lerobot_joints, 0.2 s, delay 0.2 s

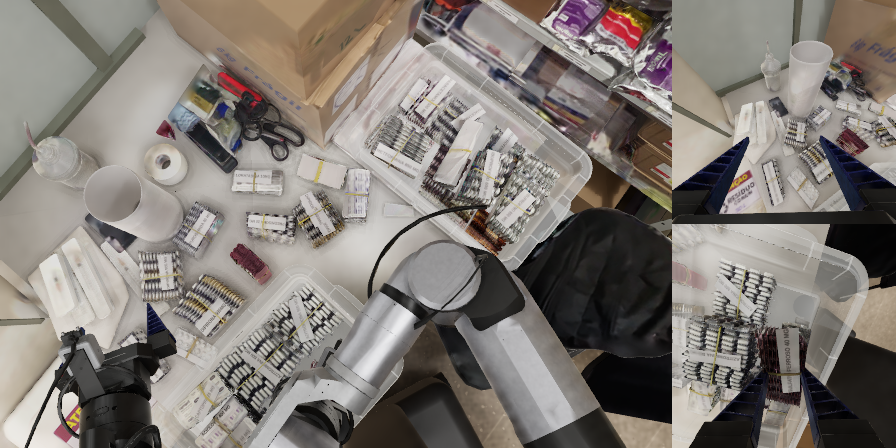R joints -85 -19 77 -118 -72 95 80, 186 24 129, 8 -11 -99, -80 -60 0, 44. L joints -8 9 8 -137 15 83 92, 441 231 208, 81 -10 -57, -13 -99 -1, 103. Camera 303 -71 1105, 13 -7 -99, -46 -89 0
{"right_j1.pos": -85.1, "right_j2.pos": -19.2, "right_j3.pos": 77.3, "right_j4.pos": -117.9, "right_j5.pos": -71.9, "right_j6.pos": 95.3, "right_j7.pos": 80.3, "right_grip.pos": 43, "left_j1.pos": -7.6, "left_j2.pos": 9.2, "left_j3.pos": 8.3, "left_j4.pos": -137.5, "left_j5.pos": 14.8, "left_j6.pos": 82.5, "left_j7.pos": 92.4, "left_grip.pos": 100}

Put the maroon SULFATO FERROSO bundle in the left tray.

{"right_j1.pos": -87.2, "right_j2.pos": -19.6, "right_j3.pos": 82.3, "right_j4.pos": -116.6, "right_j5.pos": -71.5, "right_j6.pos": 89.4, "right_j7.pos": 80.8, "right_grip.pos": 59, "left_j1.pos": -7.6, "left_j2.pos": 9.2, "left_j3.pos": 8.3, "left_j4.pos": -137.5, "left_j5.pos": 14.8, "left_j6.pos": 82.5, "left_j7.pos": 92.4, "left_grip.pos": 100}
